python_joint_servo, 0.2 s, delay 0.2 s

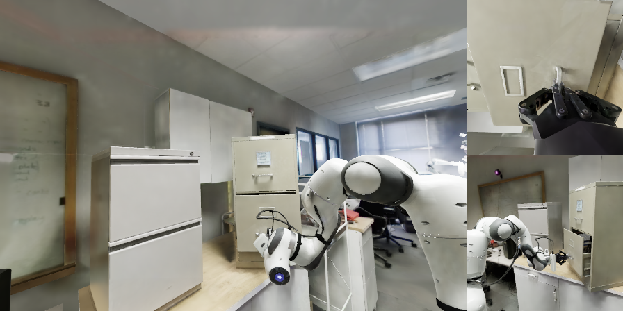R joints -18 14 11 -128 -136 117 62, 671 -222 219, 71 -70 -1, -2 0 -100, 10. Camera 50 514 591, 77 -64 7, -64 -77 -4
arm.servo_j([-0.317, 0.243, 0.196, -2.237, -2.382, 2.048, 1.084])
arm.gripper.move(0.010)

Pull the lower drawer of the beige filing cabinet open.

arm.servo_j([-0.244, 0.067, 0.265, -2.487, -2.258, 1.944, 1.117])
arm.gripper.move(0.000)
